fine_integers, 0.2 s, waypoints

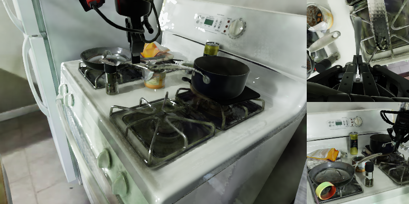R 489 39 172, 15 12 -98, -39 -90 -17, 6. Camera 227 -363 342, 54 66 -53, 79 -61 5
48920,3937,17166,-29220,6139,-1792,597

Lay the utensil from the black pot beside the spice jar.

47410,6463,12316,-29040,3767,-1134,0
